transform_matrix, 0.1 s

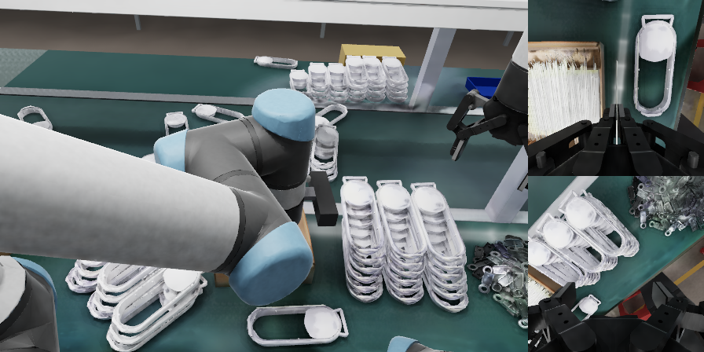R 330 -284 302, -2 2 -100, -67 -75 0, 85. L 296 19 116, 0 0 -100, -100 -10 0, 2. Camera -92 39 632, 76 0 -65, 3 -100 3
right matrix: 0.746 -0.666 -0.020 0.330 -0.666 -0.746 0.020 -0.284 -0.028 -0.002 -1.000 0.302; gripper: 0.085
left matrix: 0.096 -0.995 0.004 0.296 -0.995 -0.096 0.003 0.019 -0.003 -0.004 -1.000 0.116; gripper: 0.002

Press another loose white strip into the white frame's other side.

left matrix: 0.096 -0.995 0.006 0.281 -0.995 -0.096 0.001 0.010 -0.001 -0.006 -1.000 0.108
